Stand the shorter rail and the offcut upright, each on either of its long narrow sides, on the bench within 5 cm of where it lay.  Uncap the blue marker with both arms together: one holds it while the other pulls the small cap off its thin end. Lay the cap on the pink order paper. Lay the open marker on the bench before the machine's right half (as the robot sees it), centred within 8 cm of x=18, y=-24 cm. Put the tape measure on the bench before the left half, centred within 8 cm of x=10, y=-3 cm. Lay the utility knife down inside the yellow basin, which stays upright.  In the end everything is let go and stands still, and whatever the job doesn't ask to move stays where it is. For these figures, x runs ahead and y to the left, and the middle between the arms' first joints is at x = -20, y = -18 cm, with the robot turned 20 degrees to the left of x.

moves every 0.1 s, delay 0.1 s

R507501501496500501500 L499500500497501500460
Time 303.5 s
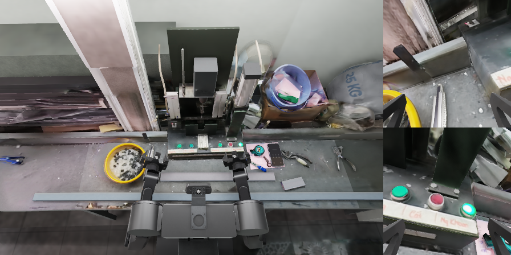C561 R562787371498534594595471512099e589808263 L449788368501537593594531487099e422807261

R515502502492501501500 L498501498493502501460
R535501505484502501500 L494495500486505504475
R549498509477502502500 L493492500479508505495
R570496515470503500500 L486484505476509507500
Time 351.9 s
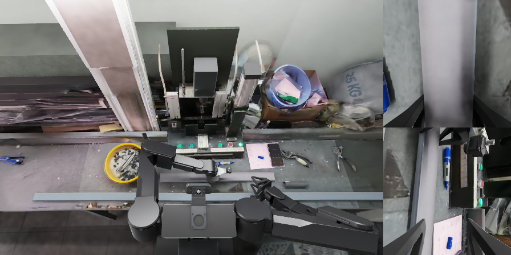C561 R573787329444543570495413549049e646710274 L534811341524597497502497400049e448749360

R434498498511493509500 L503465503490501497490e493479505
R448499504508494506500 L503466509487500497490e491479504
R458499507504496505500 L501471516486498499490
R474498506502498502500e495525514 L500478520486495499490
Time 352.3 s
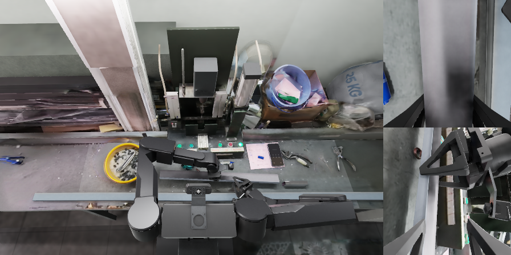C561 R553789331438531572499408539049e646729294 L536799338526593475497475403049e447743362

R481496504502497502500e498515503 L499483519488496499490
R492492503502499502500 L499487515492497499490e495486502
R496492504 L500491513496497499490e498482503
R497492503 L497494510
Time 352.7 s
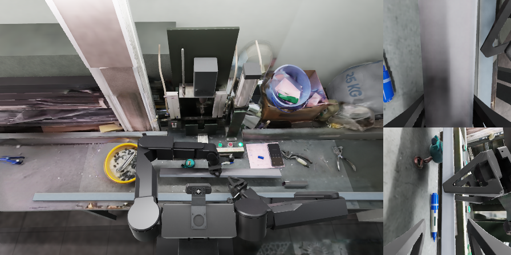C561 R549790331437531571499408540049e644734297 L536794342527589463499462407049e446741362

R497493503 L498498505
R497492503 L498499502
R497492503 L498499502
R497494502 L498499502
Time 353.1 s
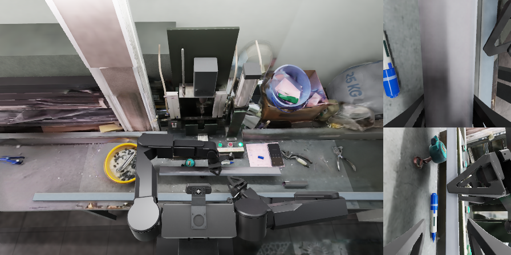C561 R549789331436531571499408539049e644734297 L536794343526589463500462407049e446738362

R499495502 L498499502
R499497502 L498499502
R500498501 L499499501
hold
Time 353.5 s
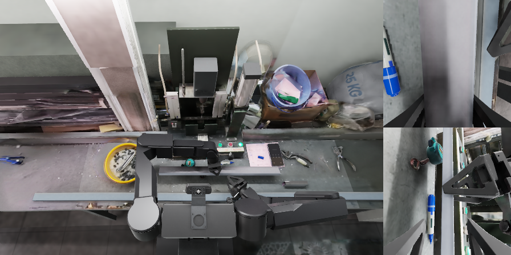C561 R548788331436530571499408538049e644734297 L535794343526589464501462407049e445738362

L501498500
hold
hold
hold
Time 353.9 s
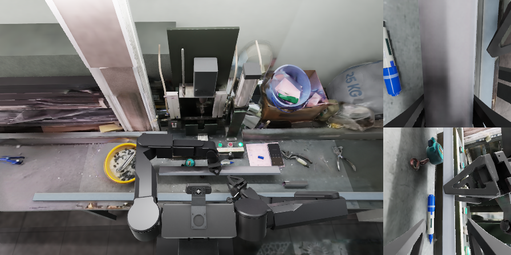C561 R548788331436530571499408538049e644734298 L536794343527589464500462407049e445738362

hold
R499501504
R497502508
R493505517
R491508523 Le502489502
R494509525 Le503487502
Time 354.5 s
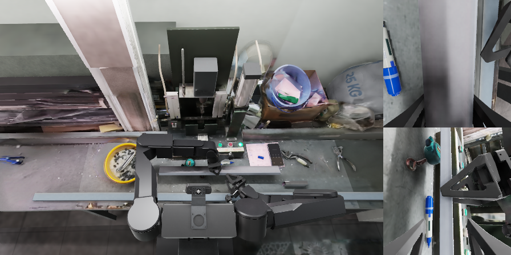C561 R546788336435529570501408539049e643736300 L536793343529588463500461408049e445738362

R499511523 L497501502
R502510517 L499502499
R502509512 L500502498
R502507506
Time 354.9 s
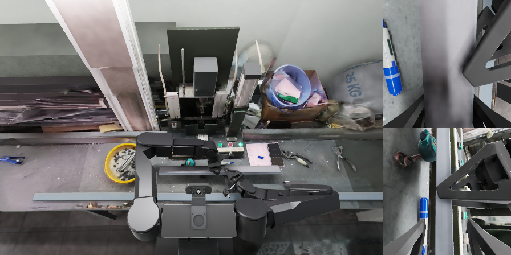C561 R545790342435529571500407538049e642738304 L536793344528589464500462407049e445736363

R502505504
R501504502500501499460
R501504502500501499460
R501504501500500500465
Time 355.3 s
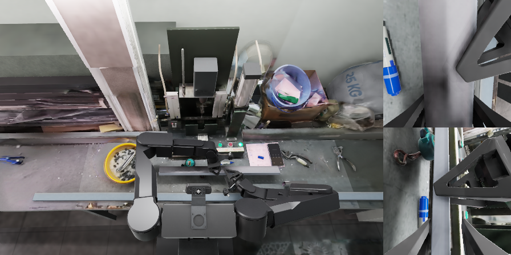C561 R545791343436529571499408538028e642738304 L535794344527589464501462407049e445736363

R500501501500500501482
R500501501500501501482
R500501501500500500482
L500500499500500500527
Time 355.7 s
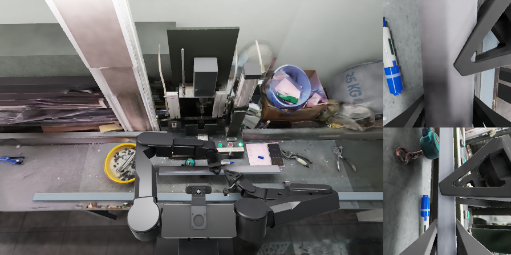C561 R545792343436530571499408538019e642738304 L535794344527589464501463407049e445735363

L500500499500500500527
L500500499500500500524
L500500499500500500506
hold
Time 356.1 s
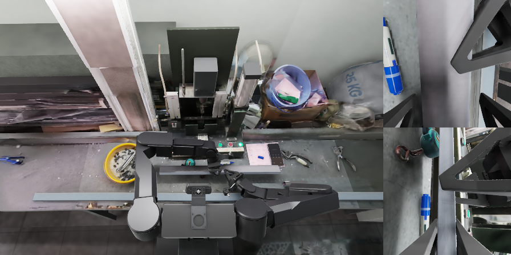C561 R546792343436530571499407538019e642738305 L535794344527589464501463407074e445735363

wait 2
L498496501
L496493503
R499500499497500500490 L486484506e486482500
R499501498494500501490 L477475511502499499500e474475498
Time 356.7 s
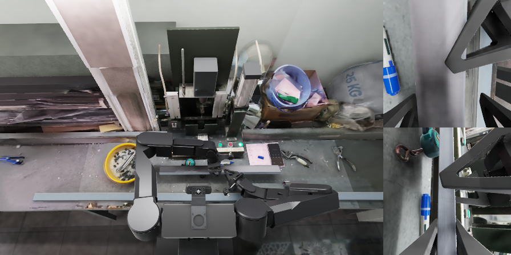C561 R546793343436532570499409540019e642738305 L534791343527588462500461408075e441732362

R499498498489500501490 L460469513507499497500
R500496498484500500490 L451467506508498496500
R499492498480499501490 L439466500510498494500
R502492497475500501490 L435466496512499492500
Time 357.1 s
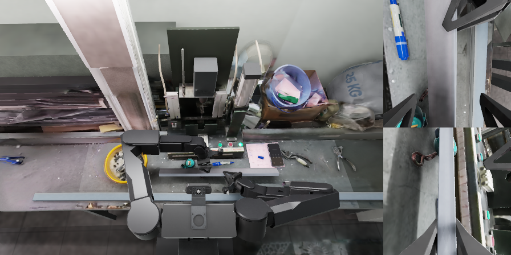C561 R544797341436551558499424565019e642734305 L516779346533590472501470405075e423724357

R503492499476500500490 L439472493511499493500
R502492500476499500490 L448476493510499495500
R502495500475500500490 L467483495507500496500
R504497504476501500490 L480488498505500497500e476498481
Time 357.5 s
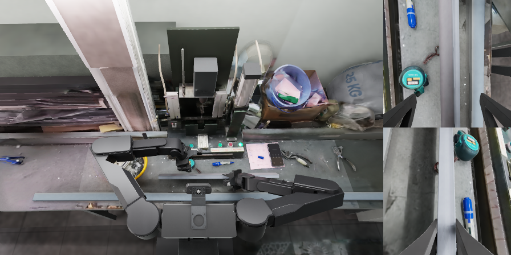C561 R544796336435568533499455589019e642728306 L497771344539590482501480402075e401718345

R506503507477501499490e497497508 L491495501503499499500
R504506508477500499490e495502513 L498497501
R504512509482501499490 L498500502
R505520508487501498490 L499500503
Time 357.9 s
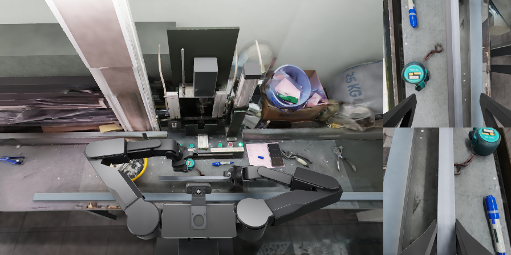C561 R544797335435576504498493600019e641726310 L494768343542590484500483401075e397717341

R505523506492502499490 L498500503
R504526502496501499490 L499500503
R505523499 L499500502
R504521496 L499500502
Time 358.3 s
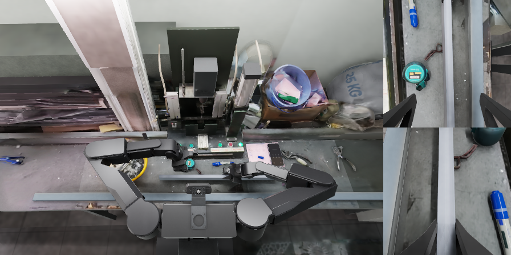C561 R545804337435576500499500600019e639729314 L494768343542590485500484401075e397717341

R504514498
R503511497
R503508497
R503507496
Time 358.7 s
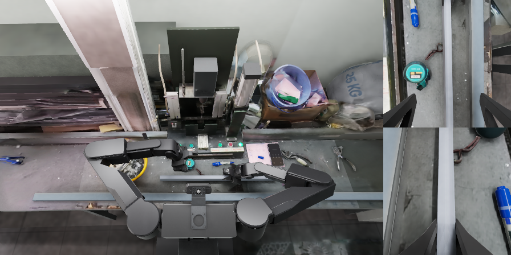C561 R545806338435576500499499600019e638730314 L494768343542590486500484401075e396717341

R503507496
R503507496
R503506497
R503506497
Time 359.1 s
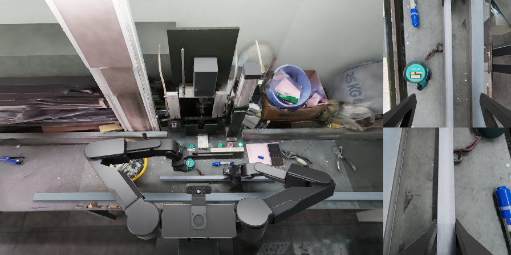C561 R545806338435576500499499600019e638730315 L494768343542590486500484401075e396717341

R503506497
R503506497
R503506497499500499528
R503506497499500499528
R503505497499500498524
R500500501500500499506
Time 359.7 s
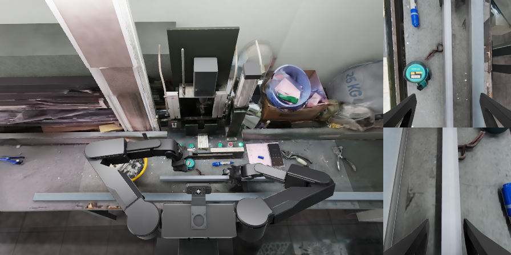C561 R546808336435576499499501600043e638731315 L494768343542590486500484401075e396717341

R499498502
R499498502
R500498503
R500495502
R500492502
R502482501
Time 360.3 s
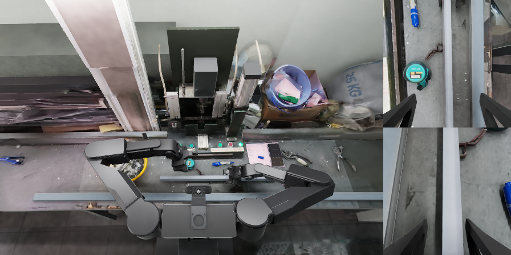C561 R546808336436577498499502600045e639730314 L494768343542590486500484401075e396717341

R505474501501500499500
R516464500502500494500
R527458497502501491500
R541454496504502486500
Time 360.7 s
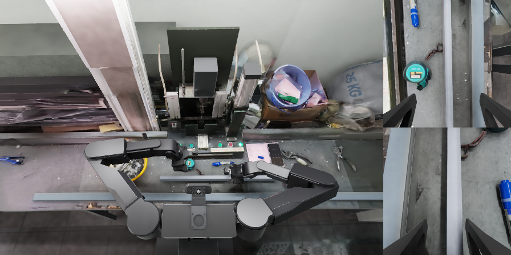C561 R550800335442581496498504600045e640725310 L494768343542590486500484401075e396717341

R551456493503502482500
R555455493503502481500
R557457494503502479500
R548462495504502483500
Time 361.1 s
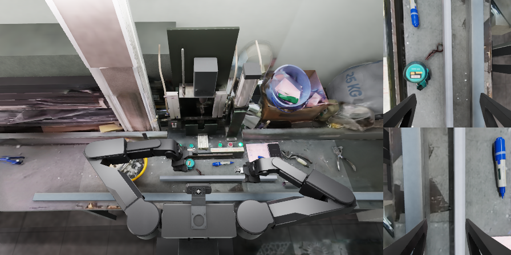C561 R571784332468595496500504600045e645715293 L494768343542590486500484401075e396717341

R540468495504502486500
R528478496502502490500
R517484499503502495500
R508491499
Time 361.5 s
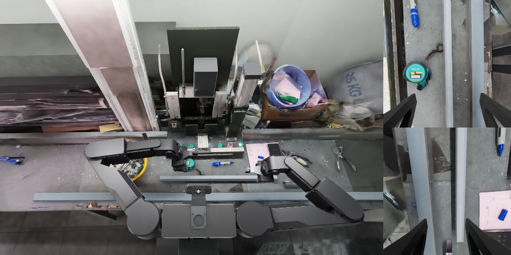C561 R586774330488599498501502600045e647713282 L494768343542590486500484401075e396717341

R504494500
R502496500
R502496500
R501497500
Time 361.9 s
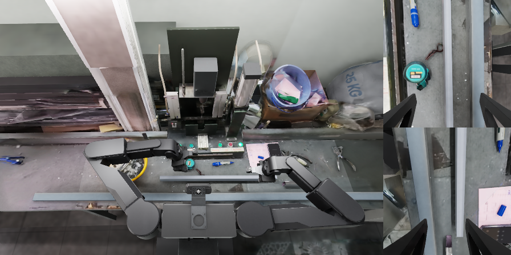C561 R587773330488599499502501600045e647713280 L494768343542590486500484401075e396717341

hold
hold
hold
hold
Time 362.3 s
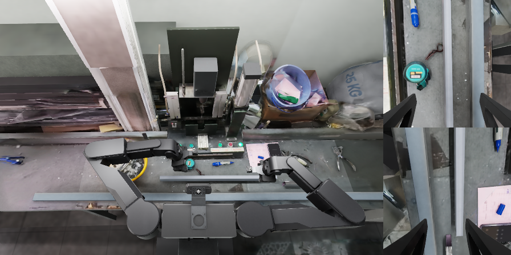C561 R587773330488599500502501600045e647713280 L494768343542590486500484401075e396717341

hold
hold
hold
hold
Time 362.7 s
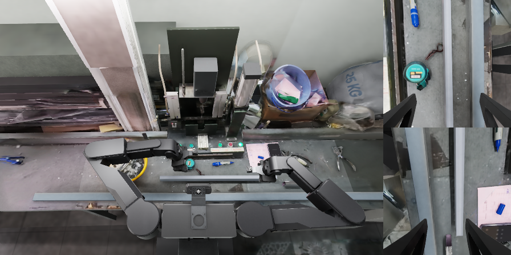C561 R587773330488599500502501600045e647713280 L494768343542590486500484401075e396717341

hold
hold
hold
hold
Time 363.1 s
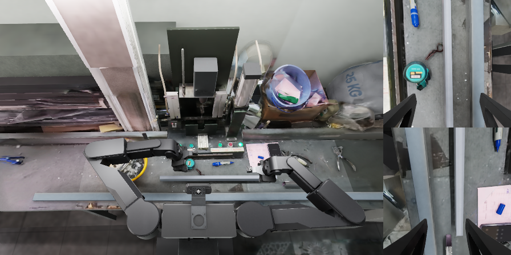C561 R587773330488599500502501600045e647713280 L494768343542590486500484401075e396717341

hold
hold
